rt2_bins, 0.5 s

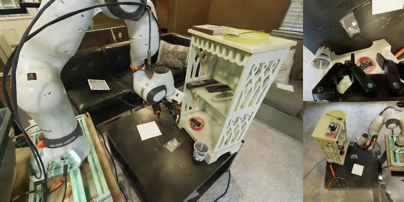R 550 26 296, 29 2 -96, 34 93 12, 50. Camera 82 -498 900, 42 70 -58, 85 -52 -1

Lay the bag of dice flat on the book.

0 128 124 83 119 127 142 104
